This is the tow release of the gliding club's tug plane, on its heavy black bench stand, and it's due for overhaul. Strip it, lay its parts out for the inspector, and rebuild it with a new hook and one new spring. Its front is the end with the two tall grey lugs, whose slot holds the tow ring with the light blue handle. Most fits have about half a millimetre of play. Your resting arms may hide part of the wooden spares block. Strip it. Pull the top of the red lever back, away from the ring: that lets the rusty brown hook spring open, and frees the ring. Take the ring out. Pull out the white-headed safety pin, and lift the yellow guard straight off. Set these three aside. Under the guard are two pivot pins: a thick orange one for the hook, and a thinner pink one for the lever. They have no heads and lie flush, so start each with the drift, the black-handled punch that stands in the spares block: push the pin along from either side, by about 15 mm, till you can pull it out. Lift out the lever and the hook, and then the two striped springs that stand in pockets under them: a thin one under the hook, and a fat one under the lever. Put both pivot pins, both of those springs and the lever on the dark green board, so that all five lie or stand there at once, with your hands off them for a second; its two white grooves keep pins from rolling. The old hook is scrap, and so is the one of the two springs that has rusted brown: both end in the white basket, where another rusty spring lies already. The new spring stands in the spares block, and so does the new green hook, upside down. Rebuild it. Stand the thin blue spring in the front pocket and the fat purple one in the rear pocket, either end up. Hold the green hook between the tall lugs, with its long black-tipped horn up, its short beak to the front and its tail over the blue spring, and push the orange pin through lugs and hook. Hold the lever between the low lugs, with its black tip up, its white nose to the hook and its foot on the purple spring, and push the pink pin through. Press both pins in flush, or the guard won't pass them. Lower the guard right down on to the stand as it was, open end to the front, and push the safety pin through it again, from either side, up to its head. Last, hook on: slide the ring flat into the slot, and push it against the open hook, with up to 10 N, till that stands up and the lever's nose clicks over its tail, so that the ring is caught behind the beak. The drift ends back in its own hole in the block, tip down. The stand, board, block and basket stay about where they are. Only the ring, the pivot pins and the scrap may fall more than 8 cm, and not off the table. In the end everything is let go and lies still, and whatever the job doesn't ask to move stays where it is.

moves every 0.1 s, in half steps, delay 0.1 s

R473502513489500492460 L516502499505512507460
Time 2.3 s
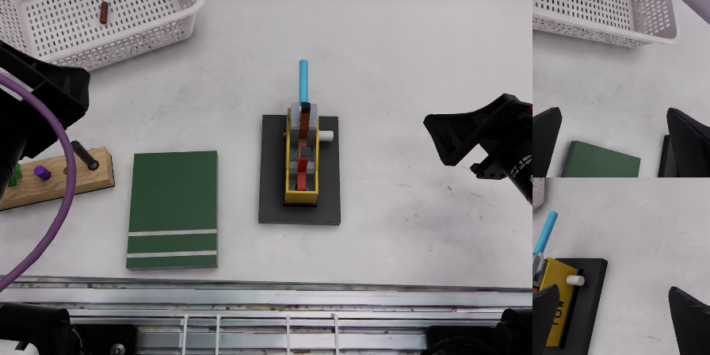C569 R558638322464527590585548520084 L436625326491528596578442524084

R446504524479500484460 L533504496512524513460
R444502528479500482466 L535502497514526513460
R444492536478506477492 L545492499519534516461
R453492540478514475500 L551480502525538517466
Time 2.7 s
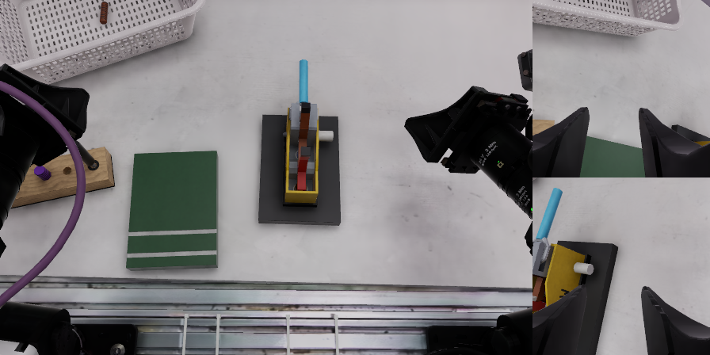C569 R548642323461540583587545520041 L439629324497528596581445519033

R462484537484514478500 L548480503523536517483
R451486539480512476500 L553480500525538517500
R454494538477514473500 L557478501527540520500
R461492533480512478500 L549478500525536517500
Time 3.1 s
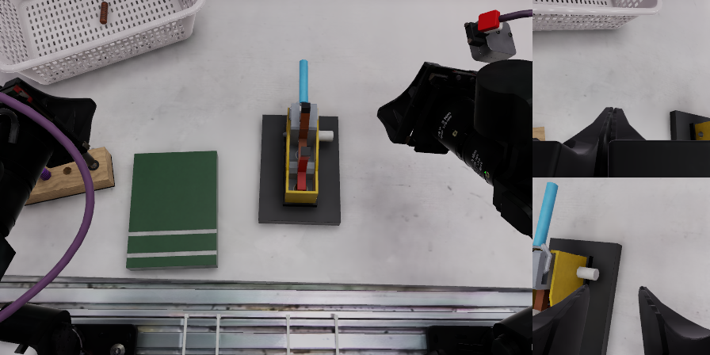C569 R539642328468554578592535514039 L445630324510522597587451502003

R449494531478510477500 L551478498525538517500
R452502527473512474500 L553478498527540518500
R458498526478512477500 L549478498526536515500
R448500524474508475500 L554482496525540517500
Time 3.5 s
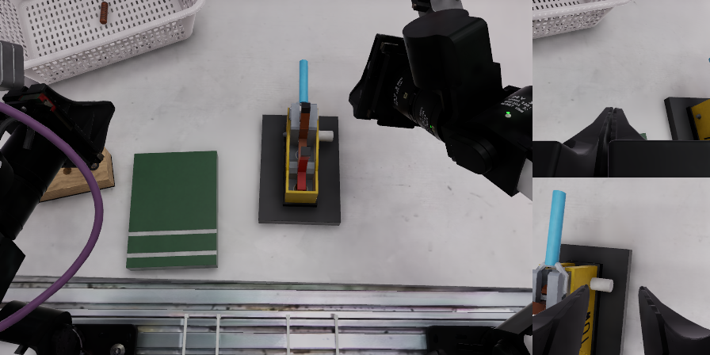C569 R529642334475566571596526510039 L451630323524517596590458485003

R453506519471510470500 L558482497527542518500
R461498521476510475500 L549484498524536515500
R453506521475508473500 L556486497525540517500
R458514514470508467500 L560484494527544520500
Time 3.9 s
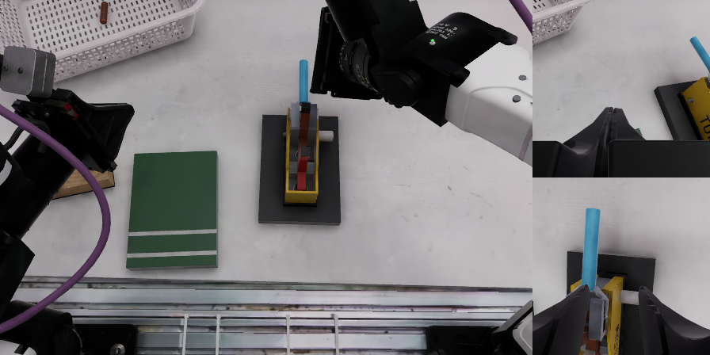C569 R518643339483577562598517507039 L457631322538512592588466468003

R469506512477508473500 L550482496526536515500
R473520513478506475500 L555486493525540517500
R489534504478506475500 L556486493527544518500
R494520509485508481500 L567488491530550522500
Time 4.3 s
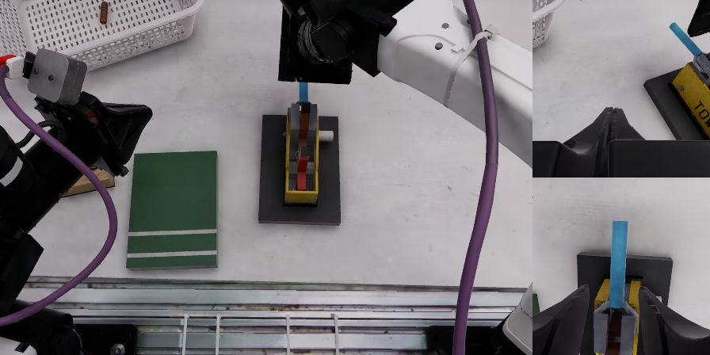C569 R510645343491585552600507505039 L463632322552510585584476452003

R499512504493506486500 L571490490532554523500
R512504490494506489500 L574486486534556523500
R510490492500504492500 L572482486536556522500
R507488497503504495500 L572480486536556522500
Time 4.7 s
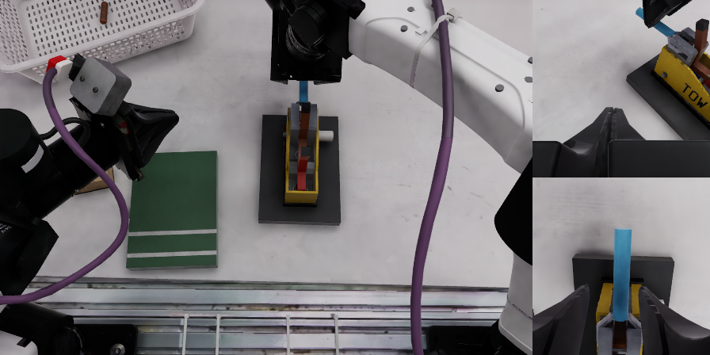C569 R509649344496588547600502504039 L472635320569511572573489432003

R504488501503504495500 L574472488538556522500
R502488502503504496500 L573464490541556520500
R502490502 L573460492541556518500
L571464492539556518500
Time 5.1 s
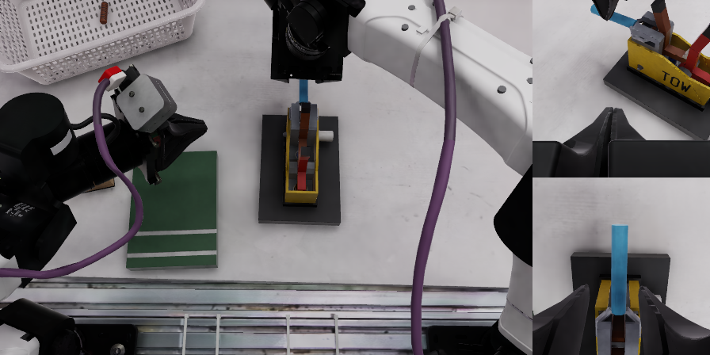C569 R509647344498588548600501503039 L481638318583514554554504416003

R504508499 L571470490537556518500
R502508498 L570476487535556519500
R500508498 L569484483533556521500
R500508498 L566492485529554520500
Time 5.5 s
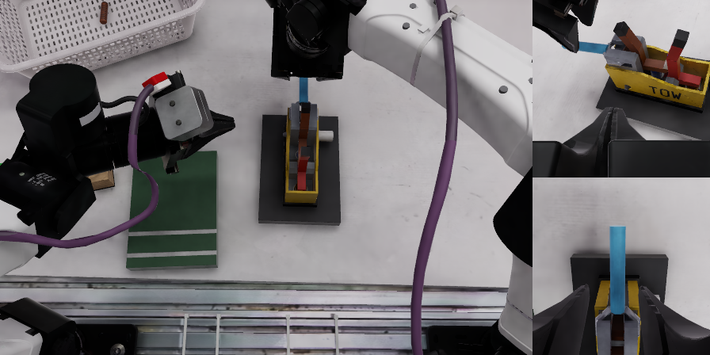C569 R509647345499588548600500502039 L490637318592517535531521407003

R500506500 L560496485525548517500
R500504500 L547500487520538514500
R500504498 L537502487515528509500
R500504498 L532498492509522504500
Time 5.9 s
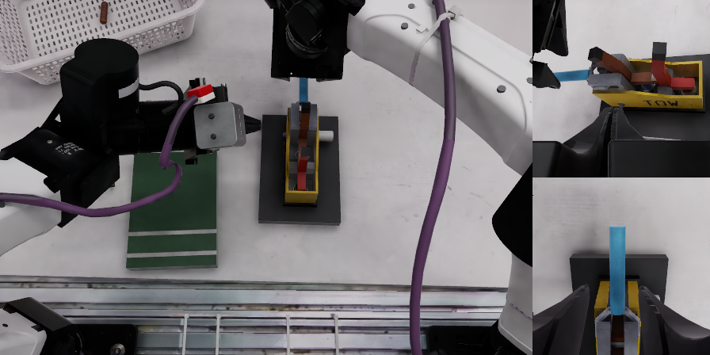C569 R509647345499588548600500502039 L498638317595523519511532406003

L531496496508518502500
L529494498506514499500
L529490498506514499500
L529488500507512497500
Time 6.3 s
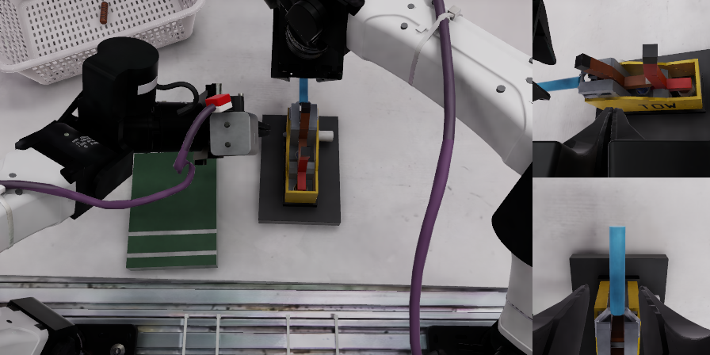C569 R509647345499588548600500502039 L500641317596526514504534406003

L528486504507512497500
L526486503507510497500
R498498502 L522480504507508495500
R498498502 L518474504507508495500
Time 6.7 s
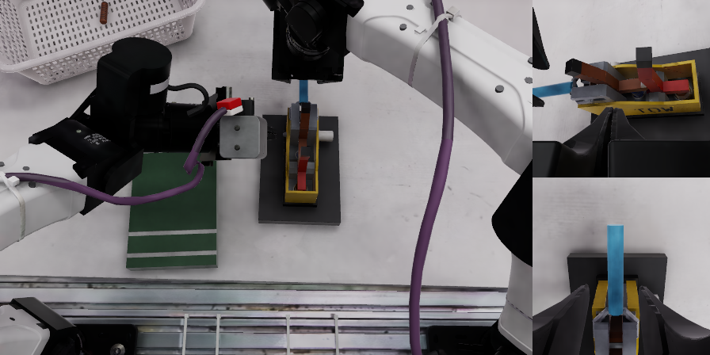C569 R510648344500588548600499502039 L502643316595528511501533406003

R498498502 L516472503507506493500
R498498502 L516472503507506493500
R498498502 L514476503507506495500
R498498502 L512478502505506495500
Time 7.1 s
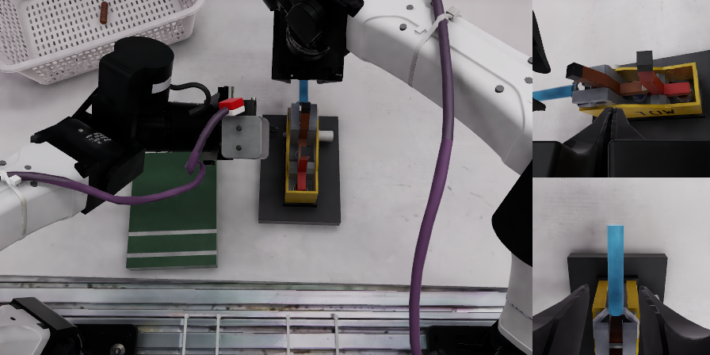C569 R510648344500588548600499502039 L503642317596527511501535406003

L510484500503506496500
L505494497
L503500496
hold
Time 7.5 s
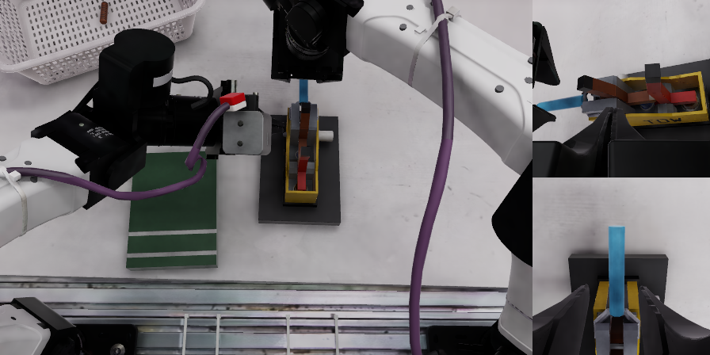C569 R510648344499588548600500502039 L505640317596525509499537407003

hold
hold
hold
R503514507 L516506501
R507528514 L528508502
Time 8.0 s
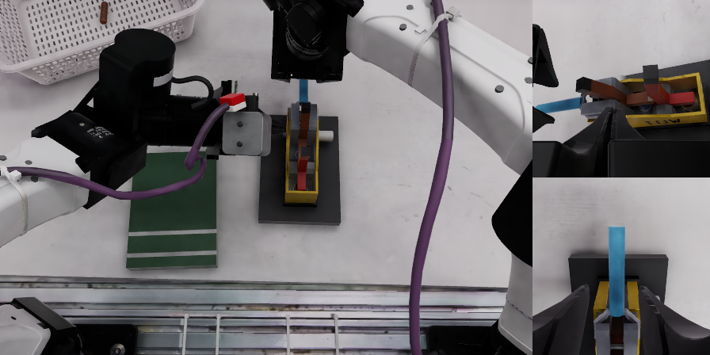C569 R510648345499588548600500502039 L505640317596525508499536407003

R507530514498500502500 L530510502
R505530515 L527508509500494500500
R502526519 L522504514500490500500
R506530520 L521502516500488500500
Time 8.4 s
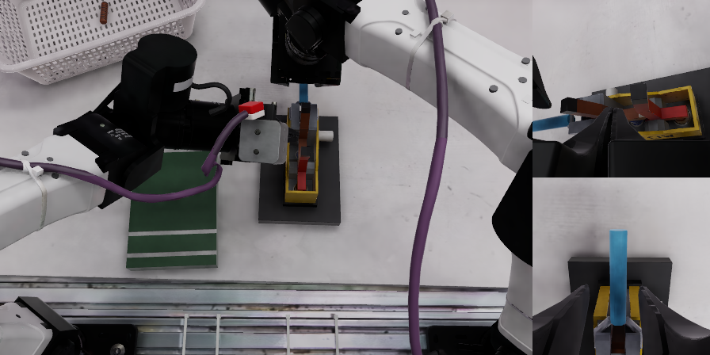C569 R509651345498588548600501502039 L510642315597525504495536407003

R507530516 L517502518500488500500
R506524511 L513502517500488500500
R506516509 L513502517500490498500
R507514507 L513502517500490498500
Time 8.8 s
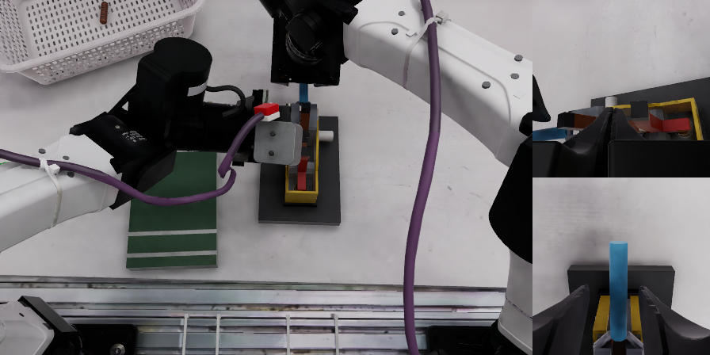C569 R509653346498588548600502501039 L513643315597526505495536407003

R507512507 L515504515500490500500
R507512505 L509500516500490500500
R507512505 L505498515502490500500
R505508503 L499496516502490498500
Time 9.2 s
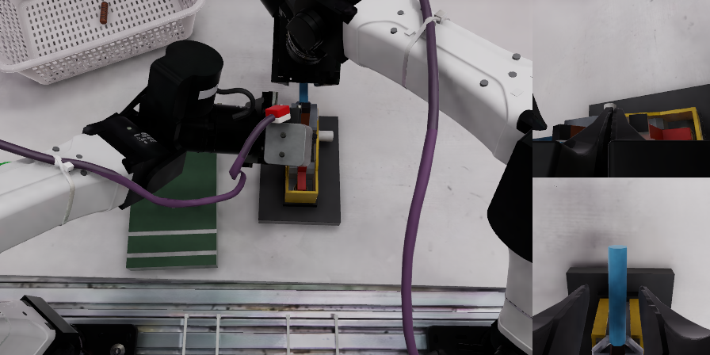C569 R510654347498588548600501502039 L516644315597525505495535407003

L497498514500490500500
L497498514500490500500
L498500512500490500500
L498500510500492500500
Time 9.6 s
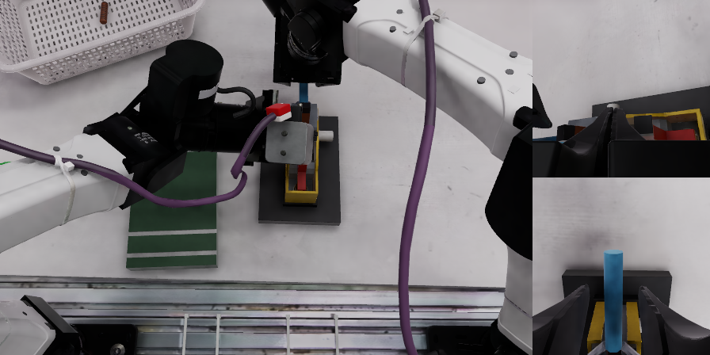C569 R510655347498588547600501502039 L516643316597525506497536407003

L499500506
L497502504
hold
hold
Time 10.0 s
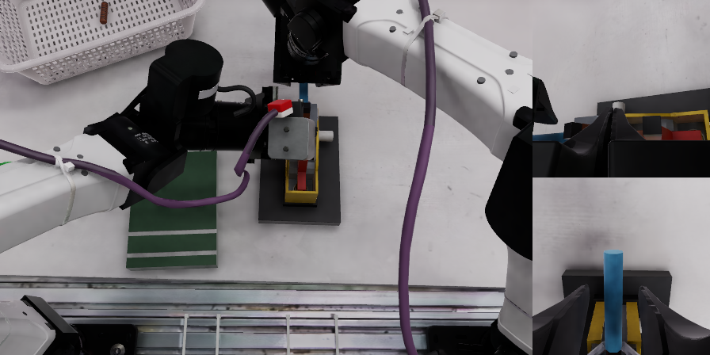C569 R510655347498588547600501502039 L516643317596525509500536407003

L498502498
L498504498
L498502498
L498504498
L498502498
L498502498
L498502498
R500498500500500500462
R500498500500500500462 L498502498
R498498500500500500477
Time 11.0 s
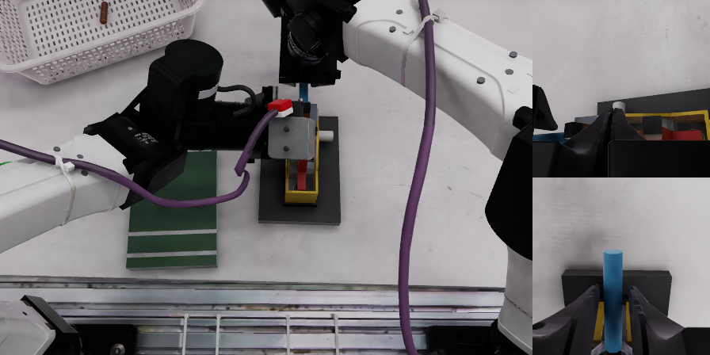C569 R510655347499588547600500502018 L516643317596525510500536407003

R500498500500500500489
R500498500500500500489
R500498500500500500489
L499504484
L498504471
L498502461
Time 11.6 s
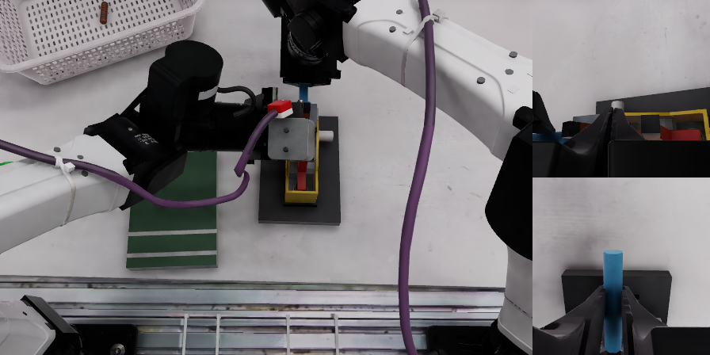C569 R510655347499588547600500502012 L515645316596526509499535406003

L501486464
L501478474505498495500
L501482486503498496500
L500488488
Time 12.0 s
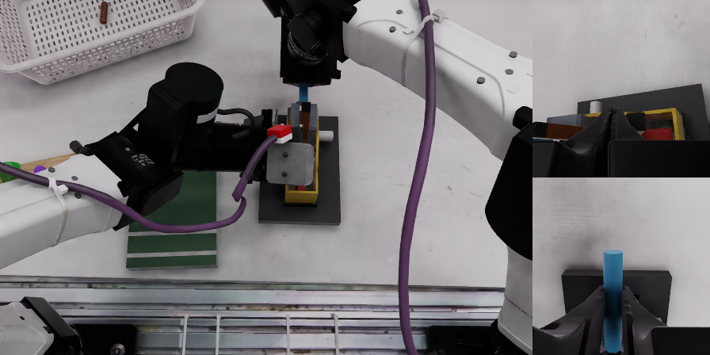C569 R510655347499588547600500502012 L515645311596526507498535406003

L500490488
L500490482
L500488480
L500488482
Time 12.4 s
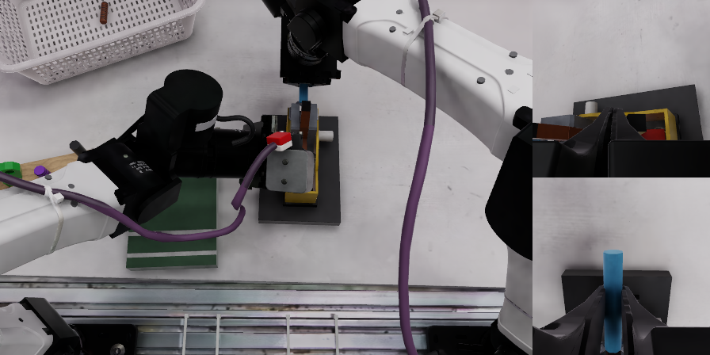C569 R510655347499588547600500502012 L515645309596527508498535406003

L502490488
L501492494
L500492498
L500492498
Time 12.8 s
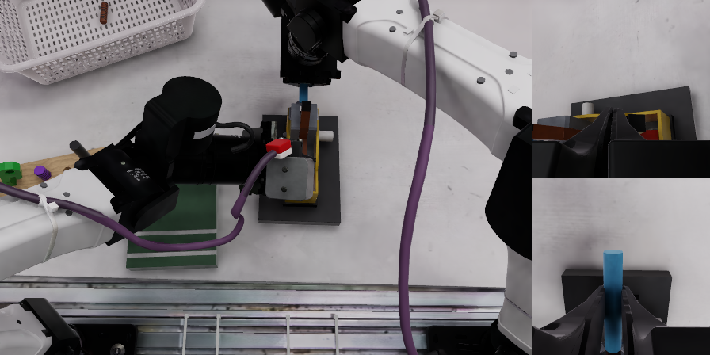C569 R510655347499588547600500502012 L515645307596526508498535407003

L500492498
L501492496
L501492496
L500494498
L502496500
hold
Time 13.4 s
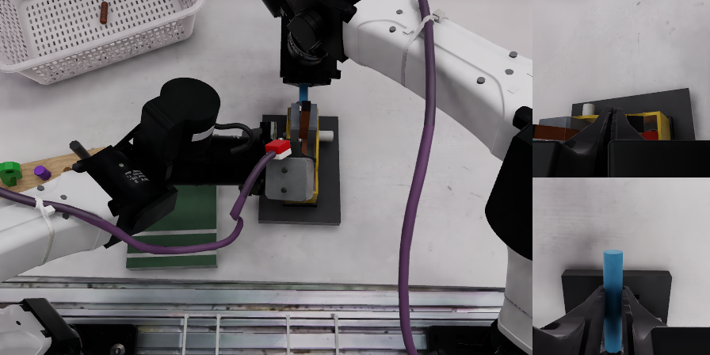C569 R510655347499588547600500502012 L515644307596526509499536407003

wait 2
R499498514
R500496529
R500496543
R502496551
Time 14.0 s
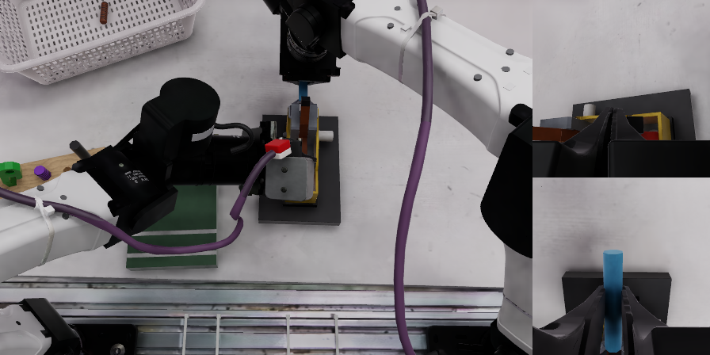C569 R510655349499588547600500502012 L515644307596525509499536407003

R507500556502496500490
R510506561
R526520564504490501490 L491494516
R540538563504484499490 L481486533500498500500
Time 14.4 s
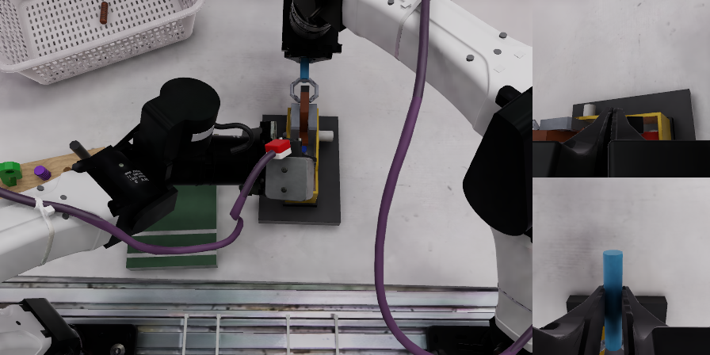C569 R511653358498587548600501502013 L515644307596525509499536407003

R536542544502484498490 L481486533
R539554540504480499490 L473478531
R537562538506476499490 L469472522501504504500
R543568539508474500490 L461468521501506506500
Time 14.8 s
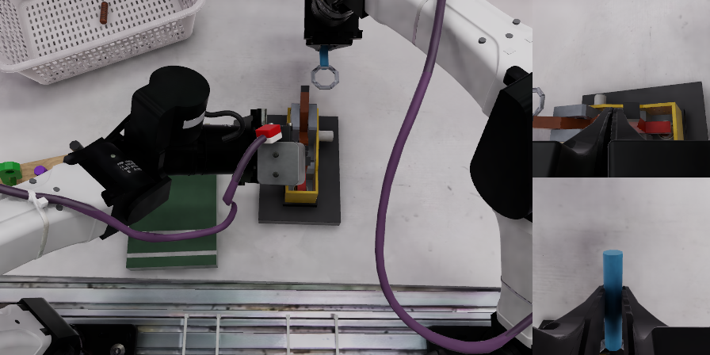C569 R519658365497587548600500507012 L512643311596526512502535406003

R548564544512474502490 L446462516502506513535
R545556552517474505490 L433460507502506519535
R527538546519478506490 L441468498500506518525
R511536539517480507490 L436484493498506530500
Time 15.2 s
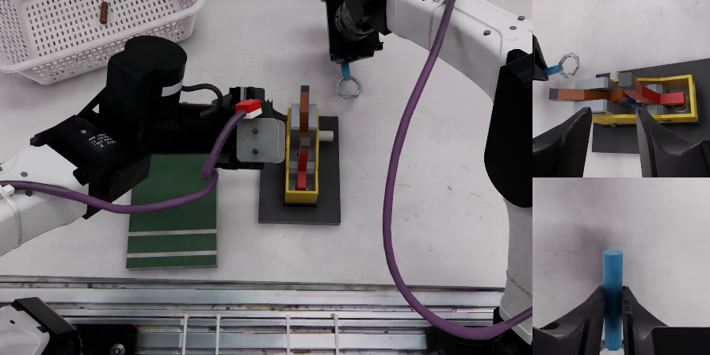C569 R529670368495588547599498515012 L504639315594531513501536407037

R499538535517484507490 L429502488494504540500
R493532525513486507490 L416512489494502550500
R497528516509492504490 L406518491495498556500
R496520511507494504490 L400522492494498560500
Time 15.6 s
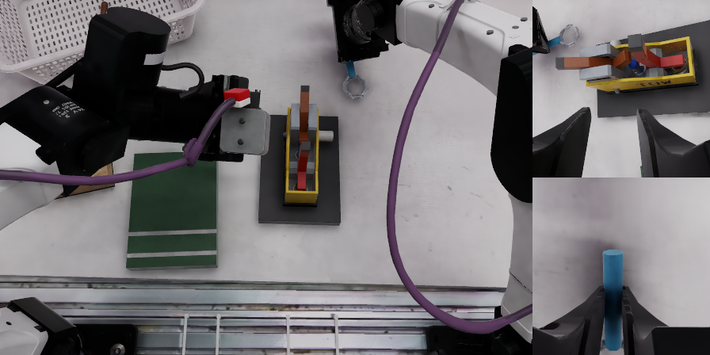C569 R530674371490585551598499521012 L496637316588546512495535406038

R496520507505496503490 L398522492494496562500
R497522504 L394524491491496564500
R498520502 L394530491489494565500
R500516502 L392534491489494567500
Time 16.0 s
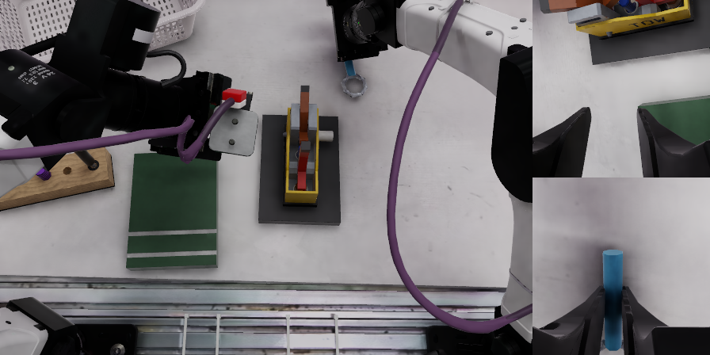C569 R530675372488584553597499523012 L484638316573567515489533406038

R500512502 L389530492489494565500
R502508502 L389524492491496566500
R500506500 L387518494491496566500
R502504498 L389516494491496566500
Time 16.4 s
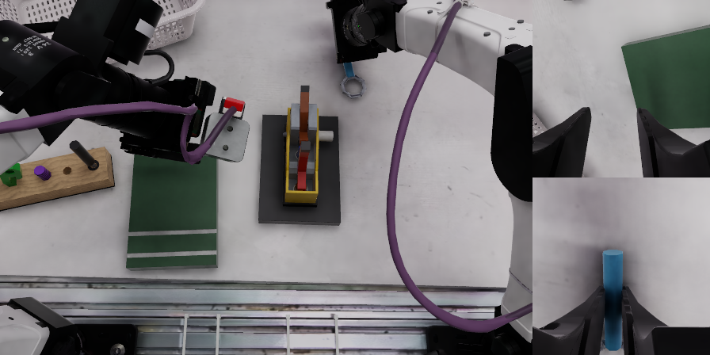C569 R530676373487583554597500523012 L471641316551585515484527405038

R501504496 L389514494491494566500
R501504496 L387512494491494564500
R501504496 L387508494491494564500
R503504496 L387504496491494564500
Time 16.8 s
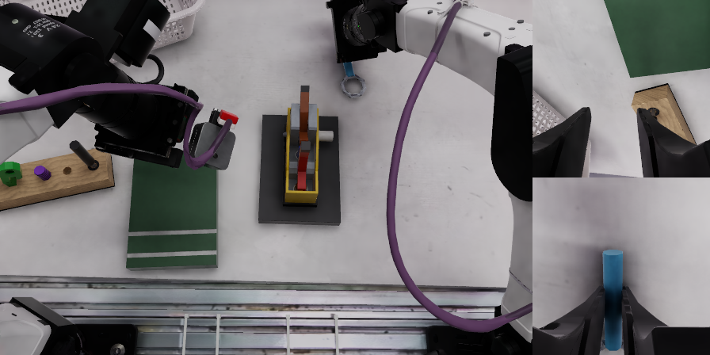C569 R530676373487583554597500524013 L457644316525596515480520404038

R503504496 L389502496491496566500
R501504496 L389502496491496566500
R501504496 L391498495491496564500
R501504496 L412496493492496549500
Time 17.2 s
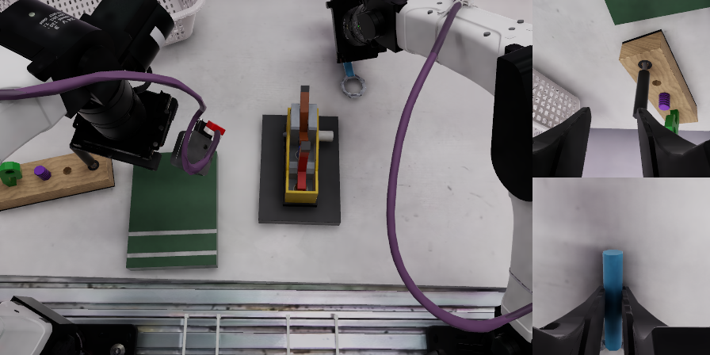C569 R530676373487583554597500524013 L445645317499599515479514403038

R501504496 L419502488491498547500
R501504496 L425512485487498542500
R501504496 L428518482486498542500
R501504496 L438522484485498536500
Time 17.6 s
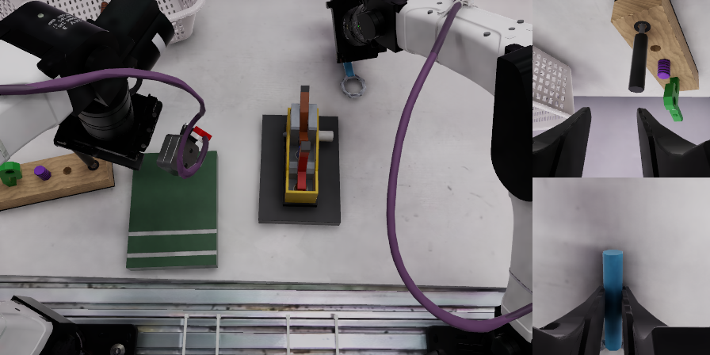C569 R530676373487583554597500524013 L437645318482597516479512403038

R501504496 L452520486486500528500
R501504496 L461518490489500522500
R501504496 L467518491490500518500
R503504496 L469518492491500516500
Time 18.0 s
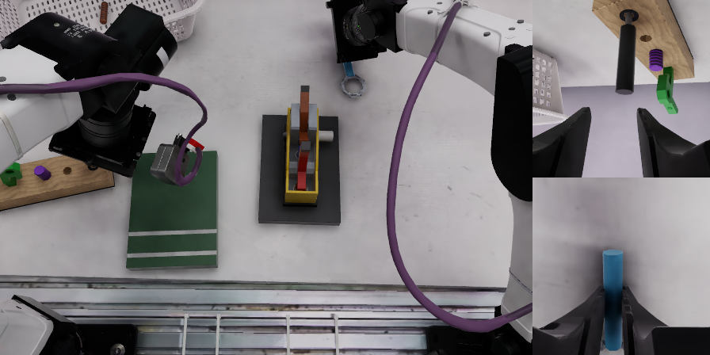C569 R530676373487583554597500524013 L432648317473595514479508403038

R503504496 L469520492491500516500
R501504496 L469518490491500515500
R503504496 L471512490491500515500
R501504496 L475506491491500513500
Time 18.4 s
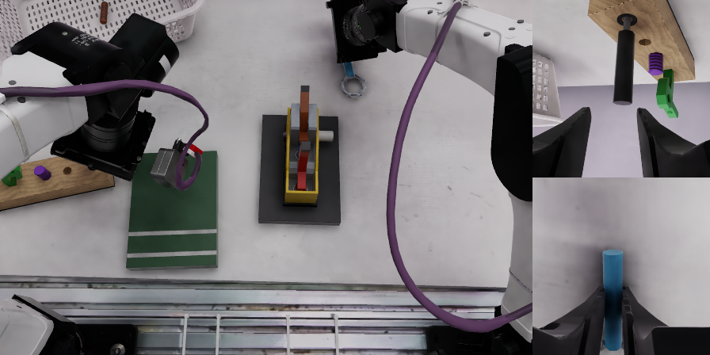C569 R530676373487583554597500524013 L431651317470595514479507403038

R503504496 L477502491489500512500
R503504496 L478504489490500510500
R501504496 L478504487490500510500
R501504496 L480500488490500510500
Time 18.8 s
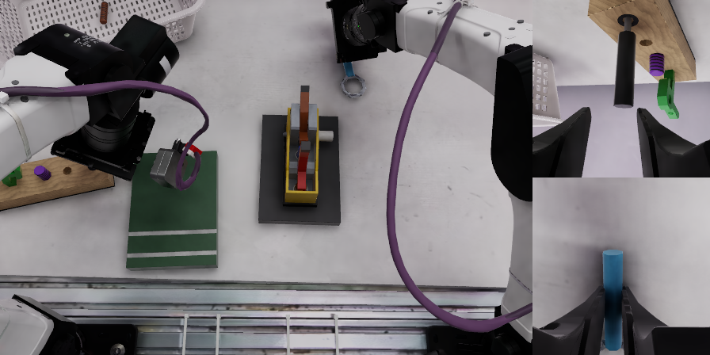C569 R530676373487583554597500524013 L430651318469594514479507402038

R500502498 L484500487490502508500
R500502498 L490500490493502507500
R500502498 L493498493
R500502498 L497498495
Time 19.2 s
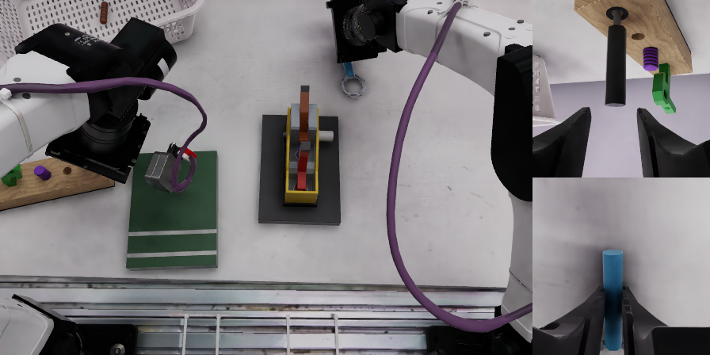C569 R530676373487583554597500524013 L428651317466593511479503402038

R502502498
R500502498
R500502498
R500502498
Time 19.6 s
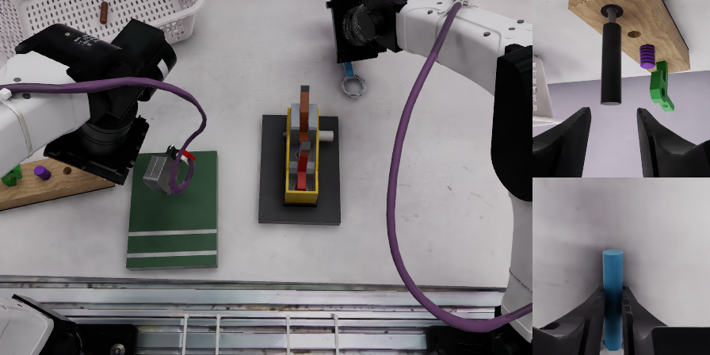C569 R530676373487583554597500524012 L428651316465593510478502402038

hold
R500502498498500498525 L504522501
R502502498498500498525 L506544501
R502502498498500498522 L507556504
R504502499 L512558513505500497500
R504502499 L513554519507500495500
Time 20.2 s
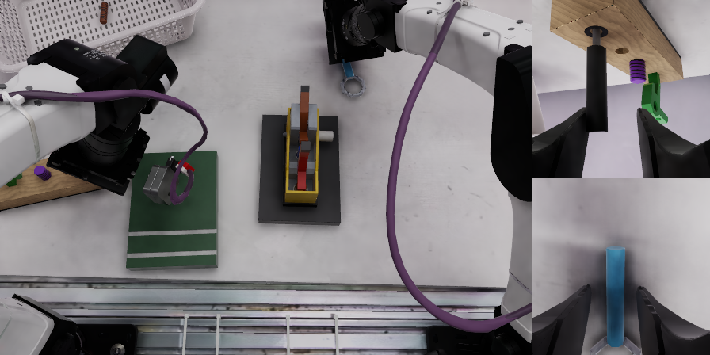C569 R529676373486583554597500524036 L427657314463593507478498402038

R504502499 L513550519509500494500
R505478493498498498500 L513534519509500494500
R505454487500496500500 L515520519509500494500
R505442476502486502500 L515508519507500495500
